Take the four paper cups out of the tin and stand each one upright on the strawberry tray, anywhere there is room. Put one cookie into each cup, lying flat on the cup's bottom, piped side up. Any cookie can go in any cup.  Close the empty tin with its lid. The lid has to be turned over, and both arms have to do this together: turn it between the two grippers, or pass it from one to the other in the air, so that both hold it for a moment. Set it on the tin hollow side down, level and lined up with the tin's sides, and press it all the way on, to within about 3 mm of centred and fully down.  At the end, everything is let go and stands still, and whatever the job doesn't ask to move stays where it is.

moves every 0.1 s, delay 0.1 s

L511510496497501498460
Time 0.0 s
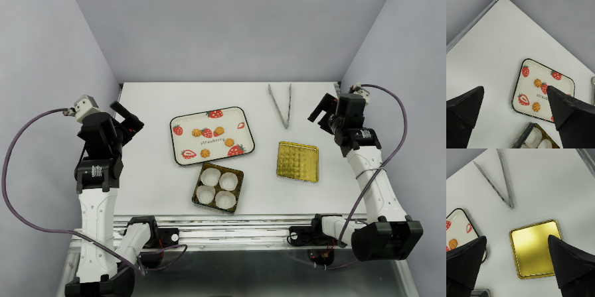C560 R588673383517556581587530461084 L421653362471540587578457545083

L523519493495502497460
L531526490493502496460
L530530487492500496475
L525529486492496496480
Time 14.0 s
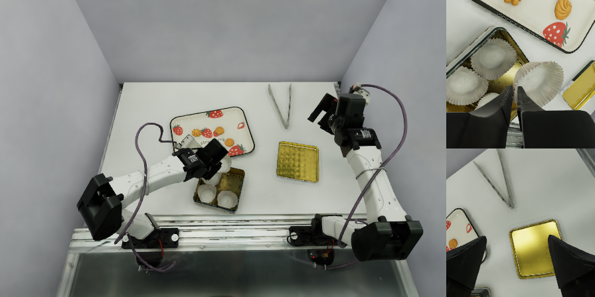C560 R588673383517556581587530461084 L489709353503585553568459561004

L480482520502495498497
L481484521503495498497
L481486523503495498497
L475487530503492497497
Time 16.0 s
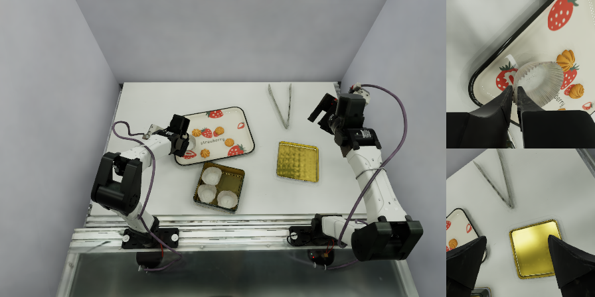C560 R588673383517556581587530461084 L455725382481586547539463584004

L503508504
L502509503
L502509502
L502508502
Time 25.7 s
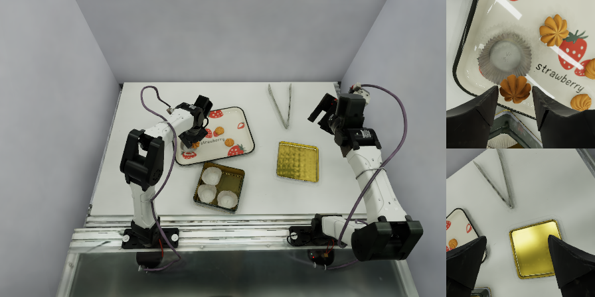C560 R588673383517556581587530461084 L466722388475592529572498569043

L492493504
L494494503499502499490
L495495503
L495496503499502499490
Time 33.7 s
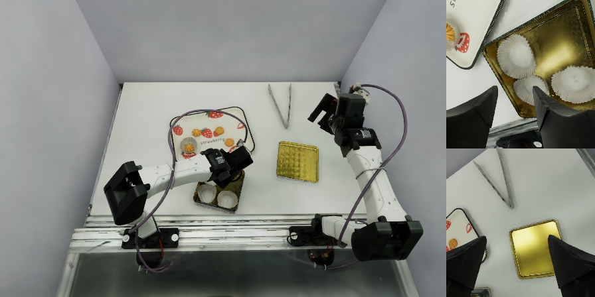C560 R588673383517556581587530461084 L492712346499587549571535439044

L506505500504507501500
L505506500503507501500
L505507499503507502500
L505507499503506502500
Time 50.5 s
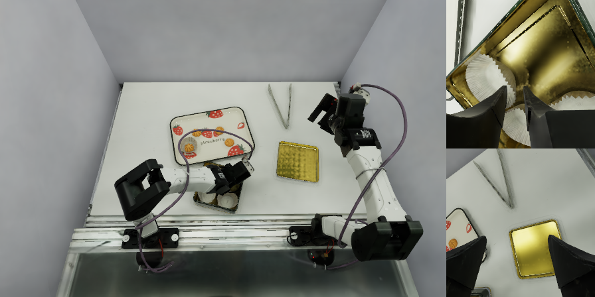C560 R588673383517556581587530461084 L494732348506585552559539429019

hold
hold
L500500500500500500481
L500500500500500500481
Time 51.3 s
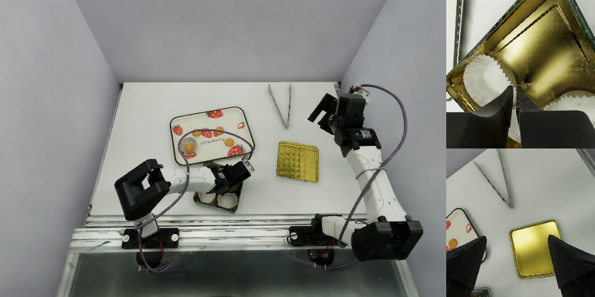C560 R588673383517556581587530461084 L495732347506585552559539429002

L501478498
L502456496
L504435495
L506418495
L501436493
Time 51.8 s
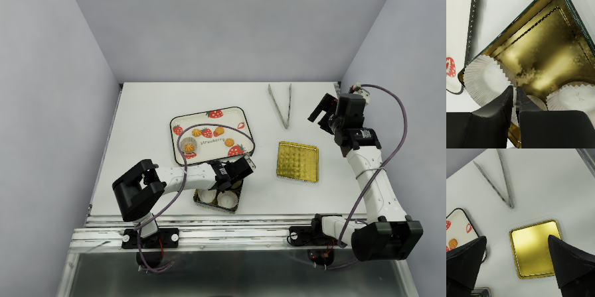C560 R588673383517556581587530461084 L496723348505586551559539429002

L494463491
L488488490498499504499
L489495492498499504499
L495494495
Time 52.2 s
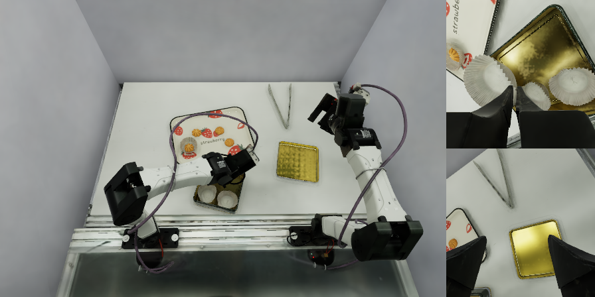C560 R588673383517556581587530461084 L496712347506586551559538429002

L498493496
L500493498
L502492499
L503492501502499498499
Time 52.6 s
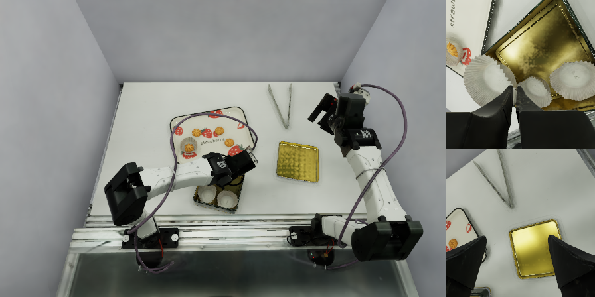C560 R588673383517556581587530461084 L495712346504587550558539428002

L502493502502499498499
L501495502
L500497502
L499499502
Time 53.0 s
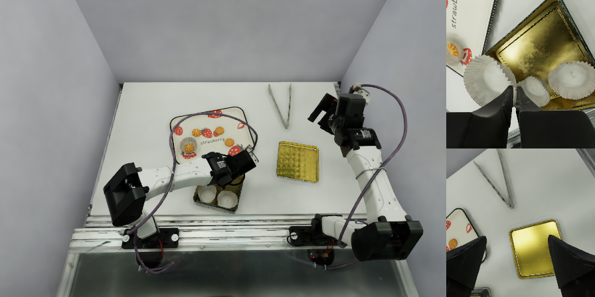C560 R588673383517556581587530461084 L496710346505586551559538429002

L499500502
hold
hold
hold
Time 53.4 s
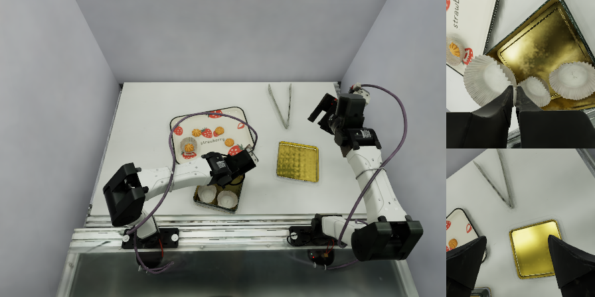C560 R588673383517556581587530461084 L495710346505586551559539429002

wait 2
L500489519501500498499
L499479537503500496499
L499479550503500496499
L499487553502501497499
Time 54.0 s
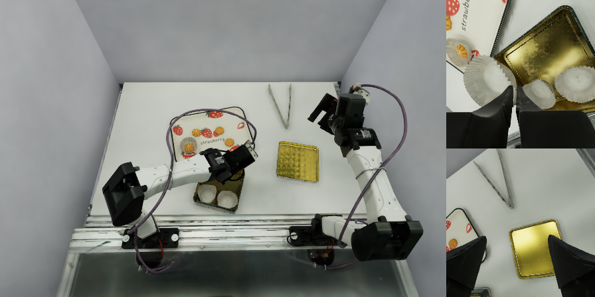C560 R588673383517556581587530461084 L495706352505584554562540432002

L503499545499504499499
L507513542498506501499
L508522542497506501499
L508525541497505500499
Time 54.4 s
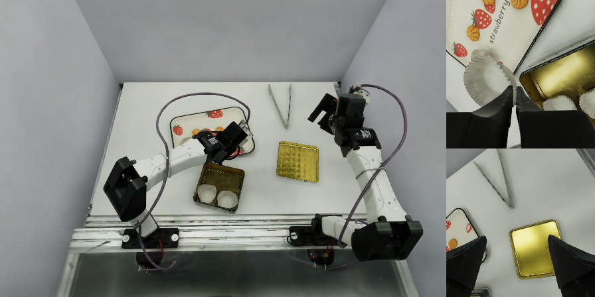C560 R588673383517556581587530461084 L492702366505582557564541435002

L509531538497505500499
L511536535497505500499
L511540531497505500499
L510543523496505500499
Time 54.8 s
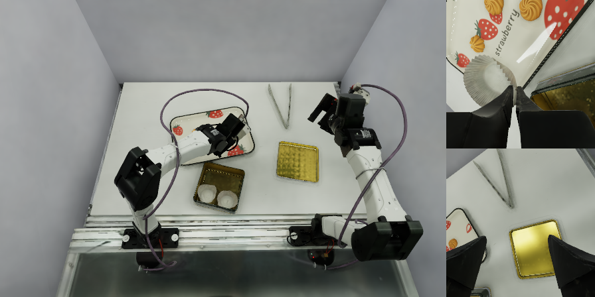C560 R588673383517556581587530461084 L491710377503583555563541434002

L510539518497504499499
L510535513497504499499
L508534509497504499499
L505531505496504499499
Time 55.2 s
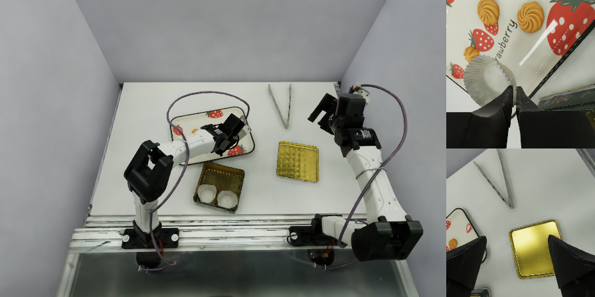C560 R588673383517556581587530461084 L492717382503584554562541434002

L503530502496503500499
L501530499496503500499
L500532497496503501499
L499534496495503501499
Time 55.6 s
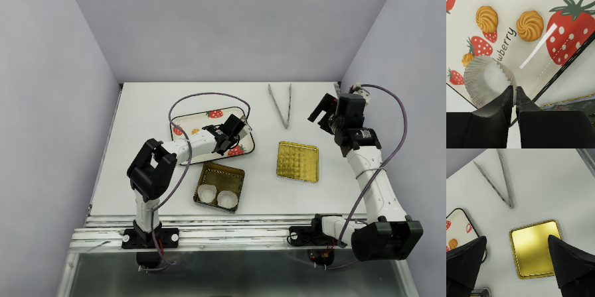C560 R588673383517556581587530461084 L494720384504583555563541434002

L499533497495503501499
L500531497495503501499
L500530497495503501499
L499527496495503501499
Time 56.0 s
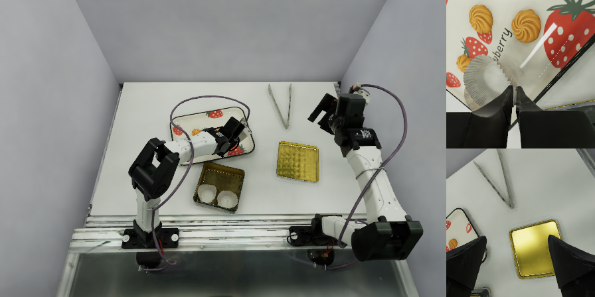C560 R588673383517556581587530461084 L494724384504583555562541434002

L498525496495503501499
L498524495495503501499
L498523496495503501499
L498523495495503501499
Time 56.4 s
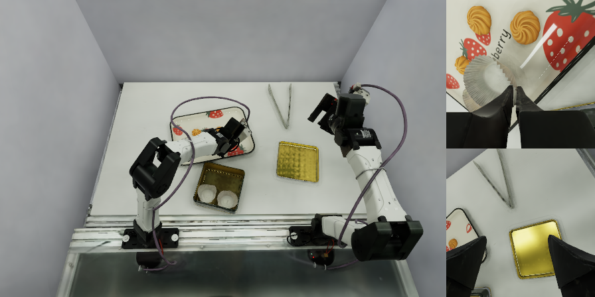C560 R588673383517556581587530461084 L494725384504583556562541434002

L498522495495503501499
L497520495495502501499
L499513497497501501499
L501504500
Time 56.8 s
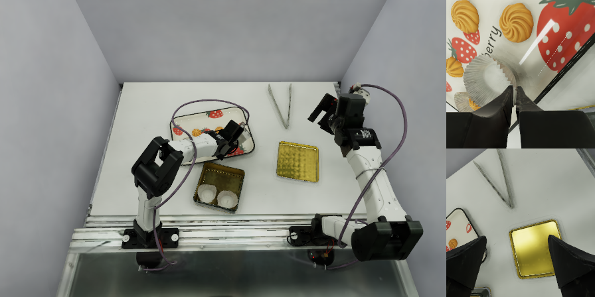C560 R588673383517556581587530461084 L493730383504585552561539431002

L502499501
L501498501
L501498500
hold
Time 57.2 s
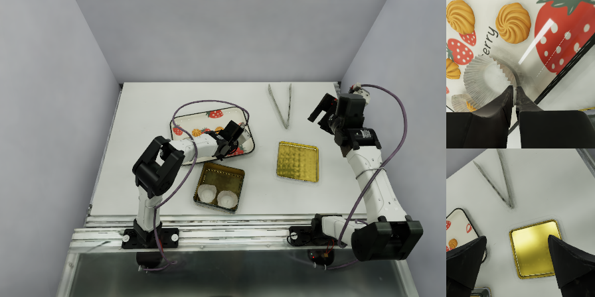C560 R588673383517556581587530461084 L493731383505585552561539431002

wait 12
L499498501500500500514
L499499500500500500514
L499499500500500500512
hold
hold
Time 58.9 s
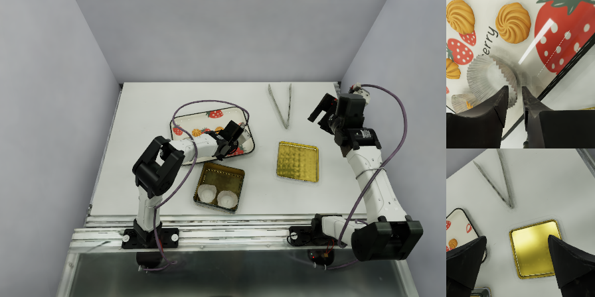C560 R588673383517556581587530461084 L493731383505585552561539430015

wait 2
L504482498501500498500
L507465496503500497500
L509449498502500494500
L511435503502499490500
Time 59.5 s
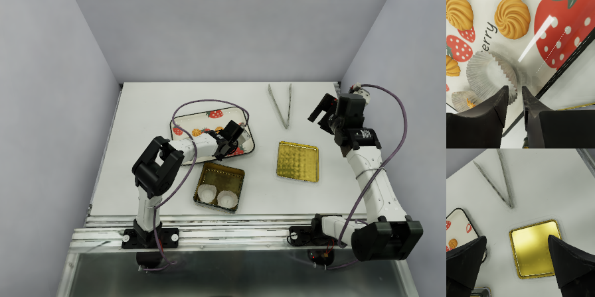C560 R588673383517556581587530461084 L492729382504586551560539430015

L517449512496498487500
L520473516488498485500
L520499516482498487500
L516520512478498490500
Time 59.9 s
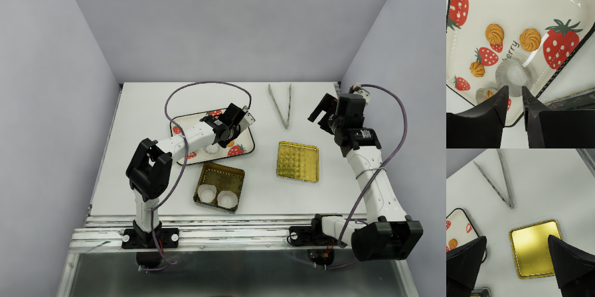C560 R588673383517556581587530461084 L499710388514584553565532431015

L514530504478499492500
L512525495482500494500
L512515496486500493500
L513509499489500493500
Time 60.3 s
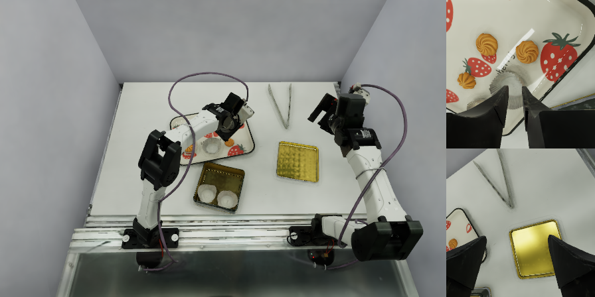C560 R588673383517556581587530461084 L501716393517590540568518429015

L513508503490499493500
L511512503490499494500
L509514502490499495500
L509514501490499495500
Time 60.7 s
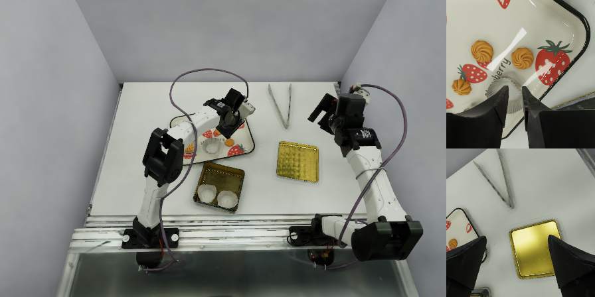C560 R588673383517556581587530461084 L503716394521591536569512429015

L509512502490499494500
L508510500492499495500
L506509498493500496500
L505508496495500497500
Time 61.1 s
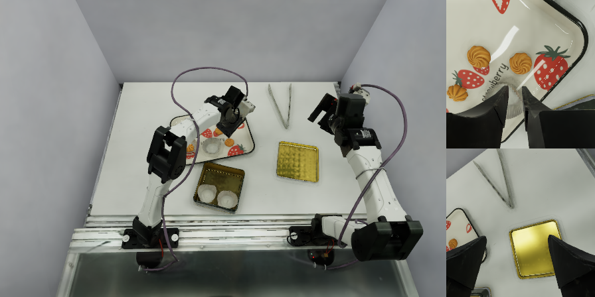C560 R588673383517556581587530461084 L504718396524592531570505429015

L505507496495500497500
L505507498496500497500
L505507498496500497500
L504506499497500498500
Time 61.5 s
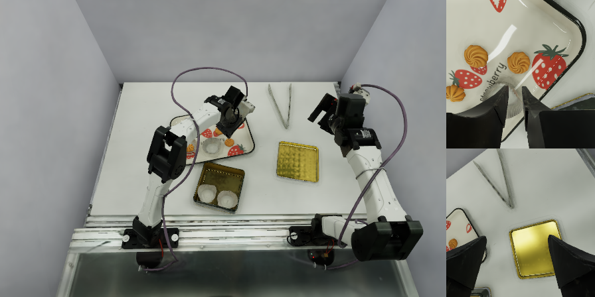C560 R588673383517556581587530461084 L505718395525593529570503429015

L503504499
L502502500
L501499500
hold
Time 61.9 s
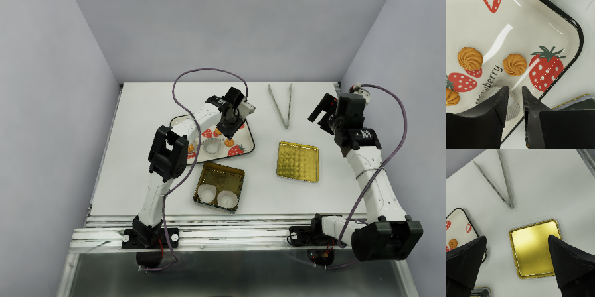C560 R588673383517556581587530461084 L506720395526593526570501429015

hold
hold
hold
L500511503500500500540
L501520505500500500540
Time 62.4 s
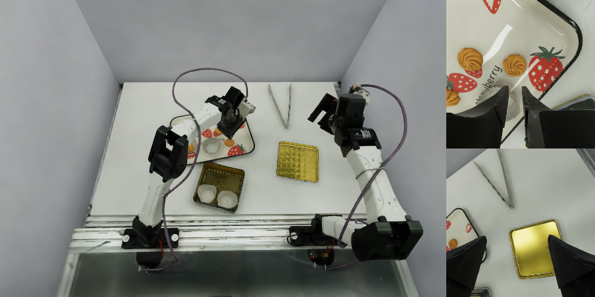C560 R588673383517556581587530461084 L506720395526593526570500429021

L502522505500500500531
L503526505500500500505
L503526503
L502525503
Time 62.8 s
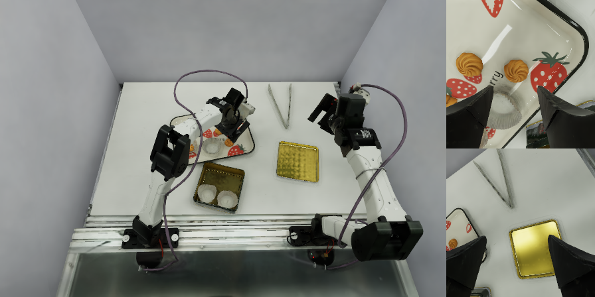C560 R588673383517556581587530461084 L506723397526593526571500429057

L501521501
L501520501
L501518501
L501519501
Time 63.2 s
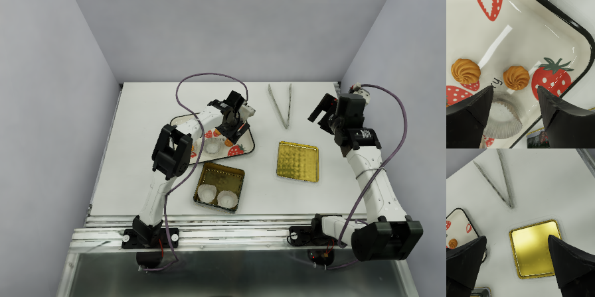C560 R588673383517556581587530461084 L507727398526593527571500429057

L501520500
L500520499
L500518499
L500515498
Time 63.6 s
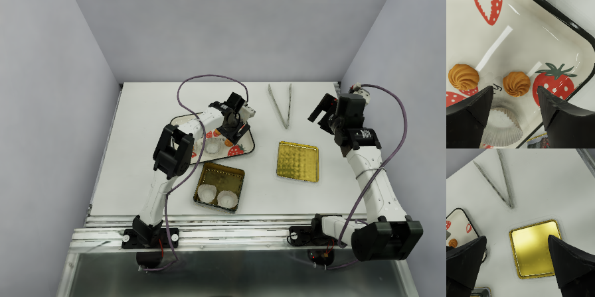C560 R588673383517556581587530461084 L508730398526593527571500429057

L499513498
L499511498
L499511497
L499510497
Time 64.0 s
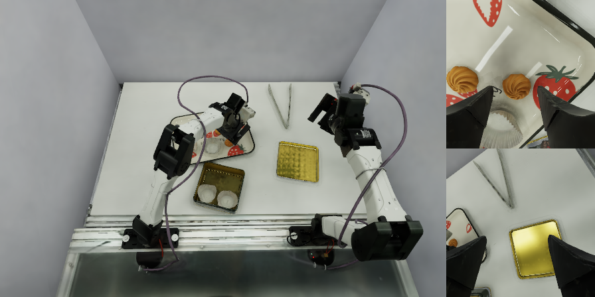C560 R588673383517556581587530461084 L508731398526593527571500429057

L499510497
L499509497
L500505499
L500502500
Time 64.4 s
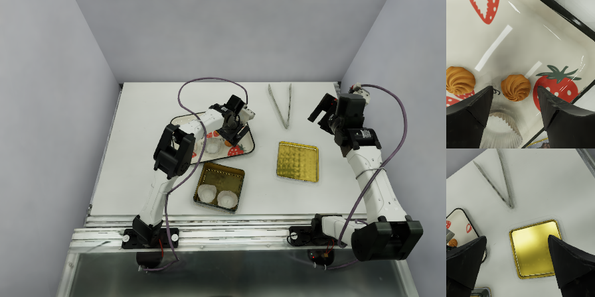C560 R588673383517556581587530461084 L507733398526593526571500429057

hold
hold
hold
hold
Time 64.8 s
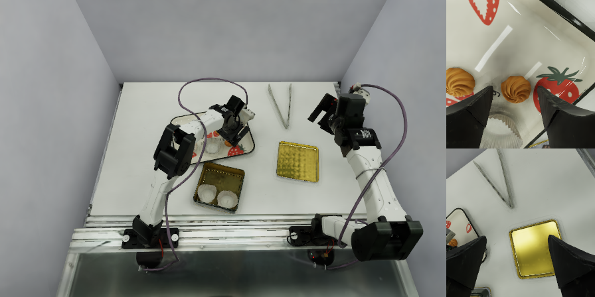C560 R588673383517556581587530461084 L507734398526593527571500429057

L500500499500500500470
L500500499500500500470
L500500500500500500479
L500499500500500500487
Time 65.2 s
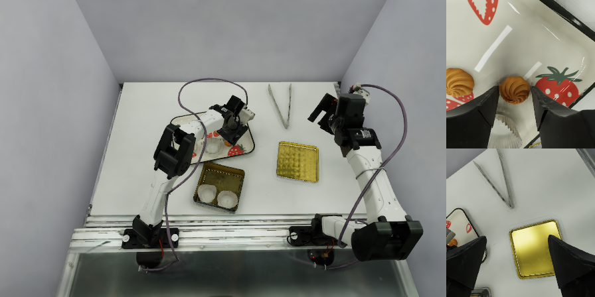C560 R588673383517556581587530461084 L507734398526593526571500429041

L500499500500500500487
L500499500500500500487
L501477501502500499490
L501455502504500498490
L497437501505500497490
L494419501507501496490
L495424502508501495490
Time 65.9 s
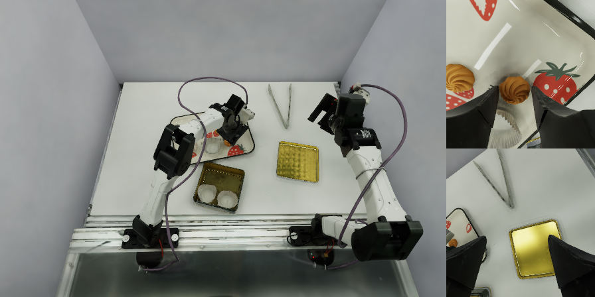C560 R588673383517556581587530461084 L507731397526593525571500429041

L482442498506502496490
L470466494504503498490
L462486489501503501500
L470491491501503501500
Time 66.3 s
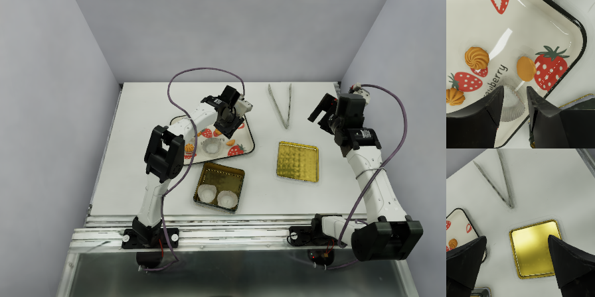C560 R588673383517556581587530461084 L502719395528592528571500429028

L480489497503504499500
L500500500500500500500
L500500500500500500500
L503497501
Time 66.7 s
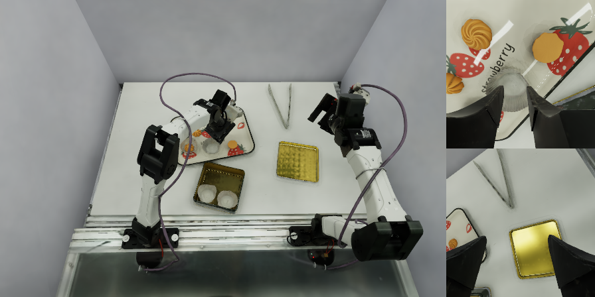C560 R588673383517556581587530461084 L494723393525594524571499429028

L501497502
L513495502501499499530
L526493501502498499530
L536492500503497499521
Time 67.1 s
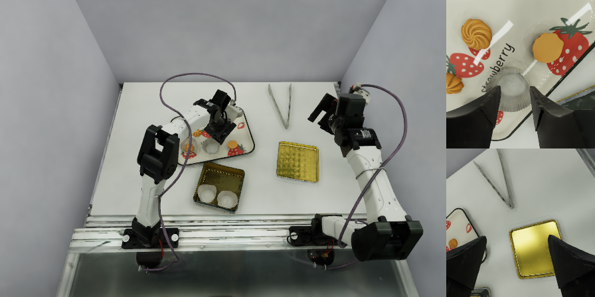C560 R588673383517556581587530461084 L495723393525594524571499429046

L543489500504497499500
L538494499503496499500
L530500502503495499500
L516502503502495500500
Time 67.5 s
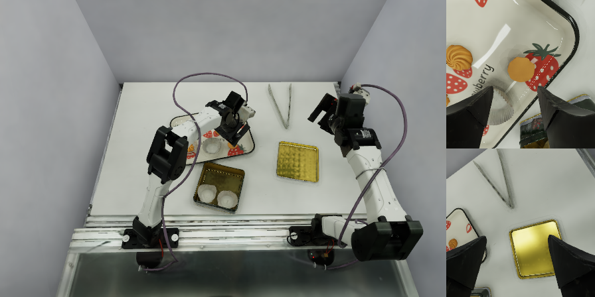C560 R588673383517556581587530461084 L507723392527593525571498429057

L509506506502496501500
L507505509504497500500
L508505510504498499500
L508502509505498499500
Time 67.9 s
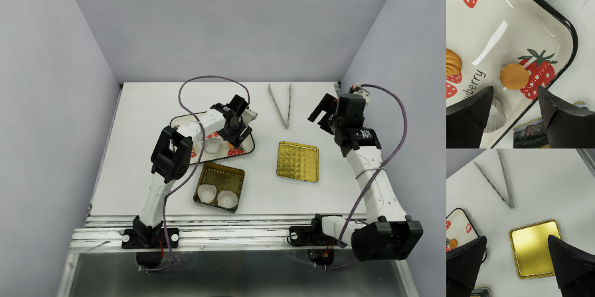C560 R588673383517556581587530461084 L509727391526594524573498431057

L506504507504498500500
L504507505503499501500
L503510503
L502513501
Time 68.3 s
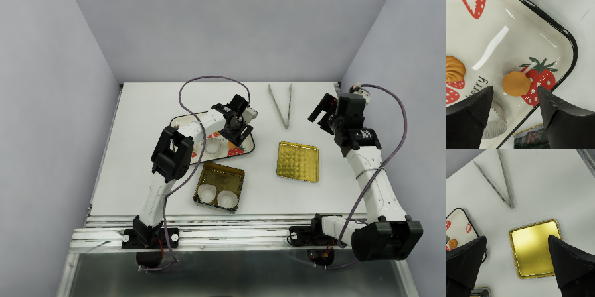C560 R588673383517556581587530461084 L511727393527592527573499432057

L502513501
L502509501
L503505502
L503503502
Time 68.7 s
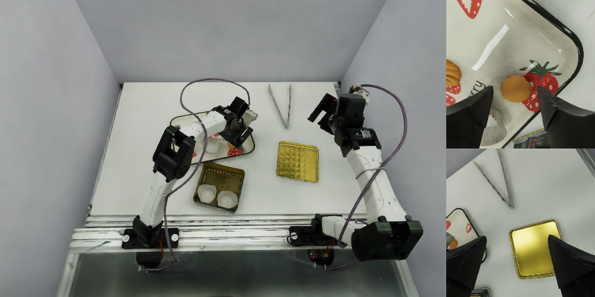C560 R588673383517556581587530461084 L511731393527593527573498432057

L502502501
L502502501
L502502500
L501502500
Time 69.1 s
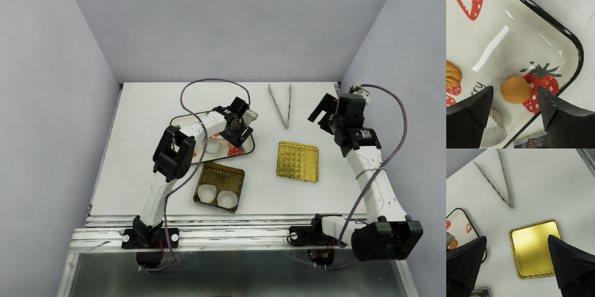C560 R588673383517556581587530461084 L511731393527592527573499432057

hold
hold
hold
hold
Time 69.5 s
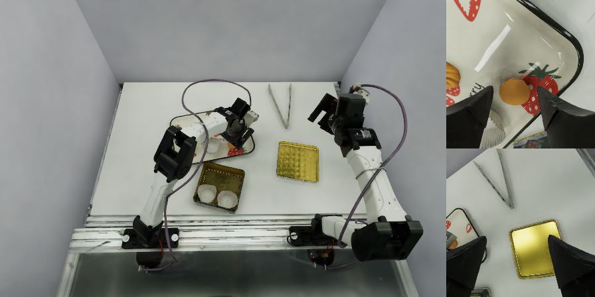C560 R588673383517556581587530461084 L511731393526592528573501432057

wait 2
L499502500
L497504499
L497504499
L498502500
L500497502
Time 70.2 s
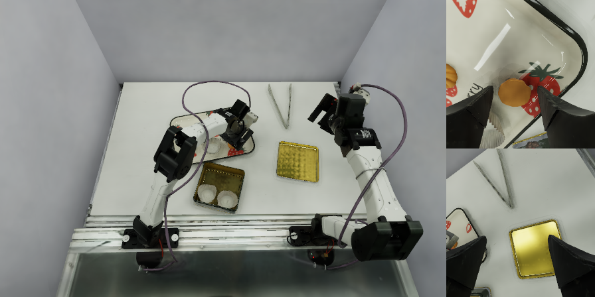C560 R588673383517556581587530461084 L511733393525593528573501432057

L500496503
L500496502
L500496502
L500496502
L501496501
L501497501
L501497501
L501497501
L501497501
L501497501
L501497501
L501497501
L501497501
L501497501
L501497501
L501497501
L501497501
L501497501
L501497501
L501497501
L500497501
L501497501
R500500500500500500476 L500497501500500499470
R500500500500500500476 L501497501500500499470
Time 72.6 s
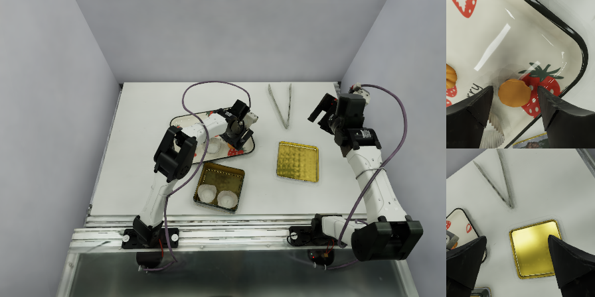C560 R588673383517556581587530461084 L511733393525593528573501432057

R500500500500500500483 L501497501500500499479
L501498500500500500487
L500498500500500500487
L500499499500500500487
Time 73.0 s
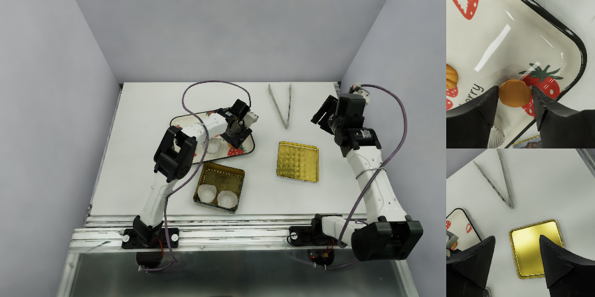C560 R588673383517556581587530461060 L511733393525593528573501432042

hold
R489500500497497506500
R478500501494494512500
R472500501492492516500 L499485500501500499490
R469501501491491517500 L500470501502500498490
R469503498491491517500 L501456501504500497490
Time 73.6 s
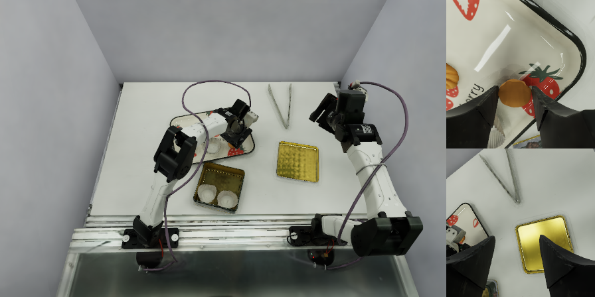C560 R585673384512559580587534463060 L511732393525592528573501432042

R476503496493493514500 L502457502504500497490
R475502496493493514500 L499454499504500495490
R473501497492493515500 L496457496503499495490
R472499499492493516500 L494459492502500494490
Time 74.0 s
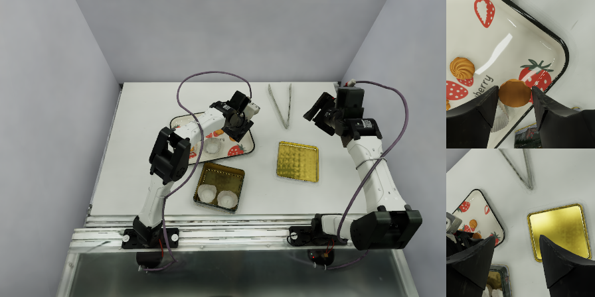C560 R578674384497565576584543466060 L512719395529589534573501432042

R467500499490491519500 L493460490503499488490
R462501497489490521500 L491462489504499482490
R458500496488488523500 L489471488505499478490
R455499496487488524500 L494477491506499474490
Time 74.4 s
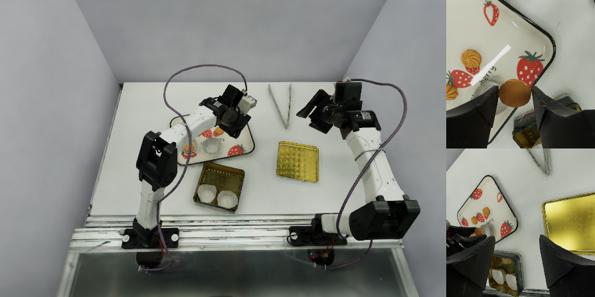C560 R571674385483569570579552468060 L509706391538584538574497432042

R454498495487487525500 L500480495508499472490
R453497494487487526500 L504482496508499471490
R454497493487487526500 L506479498509500470490
R454495493487487526500 L506475499510500469490
